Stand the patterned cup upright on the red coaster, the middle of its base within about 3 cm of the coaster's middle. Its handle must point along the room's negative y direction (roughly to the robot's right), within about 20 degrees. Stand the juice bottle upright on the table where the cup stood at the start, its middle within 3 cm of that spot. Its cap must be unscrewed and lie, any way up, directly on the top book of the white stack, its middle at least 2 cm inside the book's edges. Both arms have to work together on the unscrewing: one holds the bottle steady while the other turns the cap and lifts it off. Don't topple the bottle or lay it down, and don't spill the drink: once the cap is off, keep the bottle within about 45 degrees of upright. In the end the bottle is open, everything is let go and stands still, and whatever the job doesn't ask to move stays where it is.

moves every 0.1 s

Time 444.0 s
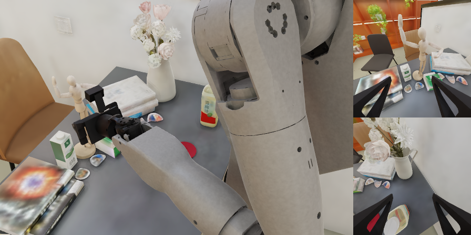C540 R531664528447562558573499568089e649650438 L437661440434535566572504570089e552650329

R501500497 L505503500499502499500
R503498494502499501500 L509506498499503498500
R506499486503498503500e526486502 L520513498497506496500
R510500479504497503500e535481500 L528519496495509495500
R516501472505496503490 L542528494492513493500
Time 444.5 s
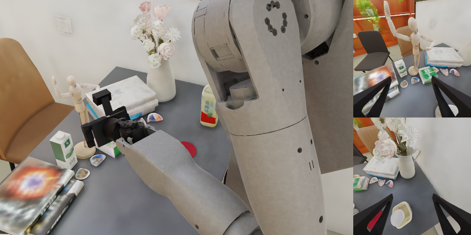C540 R532664522443557559572500570087e657645436 L446666440443541571578503562089e552648323

R518501467506496505490 L548533491490516492500
R519503460505495506489 L553536490488518492500
R519505458505495505495 L553537490488518493500
R517503466505496504493 L552535491488517494500
R513502472504497504500 L551535491488516494500
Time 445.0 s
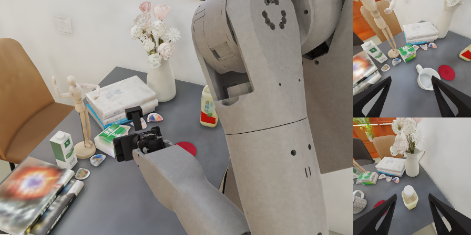C540 R540664506435546560568501574071e673632427 L469681438469559575593501538089e548641308

R509501482502498502500 L541529491489513496500
R506499489502498501500e514487505 L533524492491511497500
R503497496e510492510 L521515495494508498500
R502497500 L513510496496505499500
R500497502 L505505498
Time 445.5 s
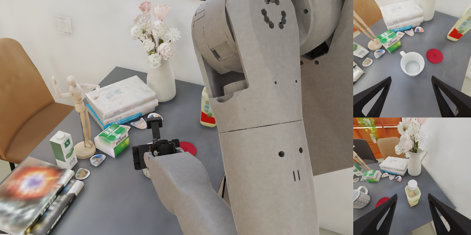C540 R542665500432543559565500576069e679627427 L485692435485570570598500521089e542638301

R500497502 L501502499
R500497502
R500498501
hold
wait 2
R498502502500497501500 L500504502
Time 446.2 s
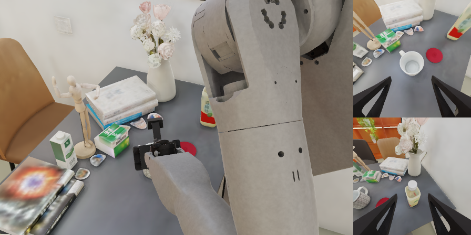C540 R542664500431543559565500576069e679627429 L485693435485570569598500521089e542638301

R497504504500495501500 L500508504
R493510509501488501493 L498517510
R490517512501482501493 L497522517
R487518518503481501492e504495556 L493526525
R485517520503483501500 L492527528
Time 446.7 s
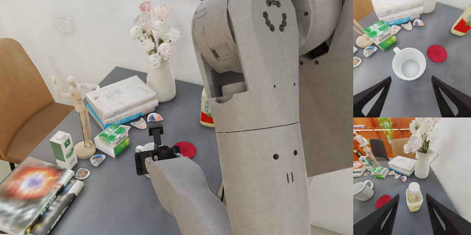C540 R537671505418540541545501589059e681625443 L486704440487572568598499520089e540642307

R483513515502488501500 L492522525
R484510512501493501500 L492516522
R487506506500496501500 L494509514
R491504503 L497503510
R495501502 L498501505
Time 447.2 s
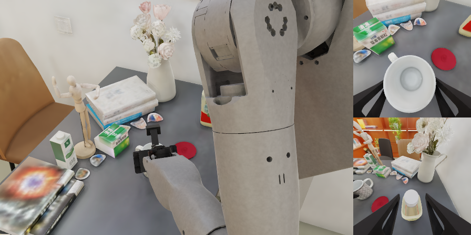C540 R532674509414538533536500593058e677628453 L483711447486571569598500520089e538647315

R498502499 L499501503
R500502499500500500460 L500500502501500500460
R500502498500500500460 L500498501501500500460
R500502498500500500460 L500498501501500500460
R499502498500500500471 L499499501500500500460
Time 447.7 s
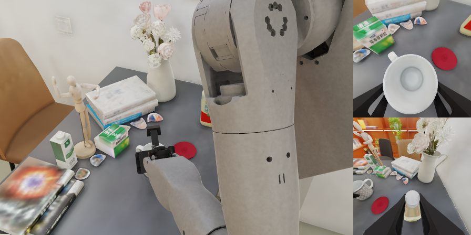C540 R531674509414538533536500593030e677628453 L483711447486571569598500520077e538647315

R500501499500500500471 L500499501500500500460
R500502499499500499471
L501496501
L501492501500502500490
L503486503500507500490
L504481505501512500490
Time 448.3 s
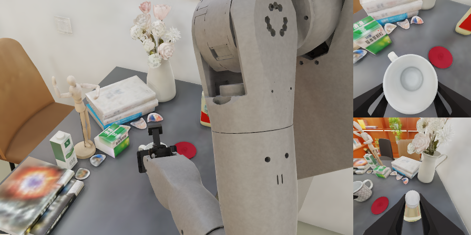C540 R531674509414538534536500593030e677628453 L485710447489572568599498517077e537647314

L501478506502519502490
L497479506502523503490
L497485506501528503490
L496489506501530503490
L494492505502527502490
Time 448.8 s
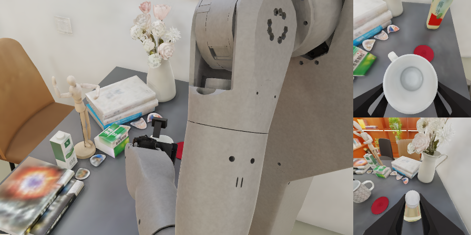C540 R531674509414538533536500593030e677628453 L490705449522571566596498471077e509645311

L493493504501523502490
L493495504501515502490
L496494505502510502490
L499495504502505501490
L501497501
